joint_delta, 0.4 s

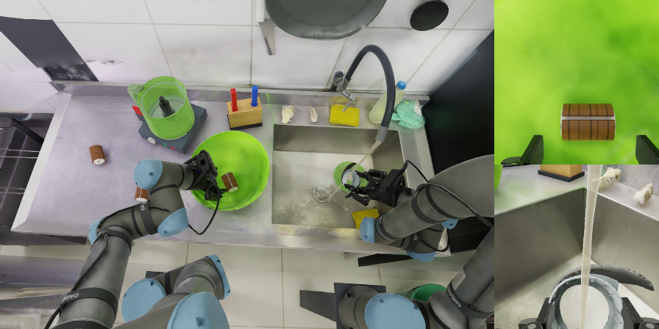R joints -98 -127 -147 40 137 -44, 427 -302 278, 52 67 -53, 79 -62 0, 59. L joints -66 -78 -149 -40 56 85, 380 166 329, 27 -51 -82, -89 -46 0, 82. Camera 62 56 1223, 39 2 -92, 6 -100 0

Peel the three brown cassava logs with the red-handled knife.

R486504497487508483460 L477439488588501472501
